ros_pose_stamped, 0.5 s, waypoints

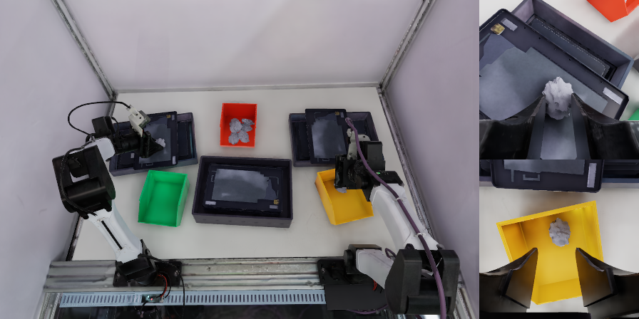R 264 -312 95, 60 1 -80, 1 -100 0, 52. L 436 323 68, 56 -69 -46, -73 -67 10, 32. Camera -174 -1 953, 52 3 -85, -1 -100 -3
right_pose: {position: {x: 0.2642, y: -0.3117, z: 0.0948}, orientation: {x: -0.948, y: -0.004, z: -0.319, w: 0.002}}
right_gripper: {position: 0.0519}
left_pose: {position: {x: 0.4360, y: 0.3233, z: 0.0678}, orientation: {x: 0.792, y: -0.320, z: 0.456, w: 0.249}}
left_gripper: {position: 0.0323}

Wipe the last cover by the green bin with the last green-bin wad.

right_pose: {position: {x: 0.2642, y: -0.3117, z: 0.0949}, orientation: {x: -0.948, y: -0.003, z: -0.319, w: 0.003}}
right_gripper: {position: 0.0531}
left_pose: {position: {x: 0.4030, y: 0.3267, z: 0.0834}, orientation: {x: 0.784, y: -0.335, z: 0.477, w: 0.214}}
left_gripper: {position: 0.0118}
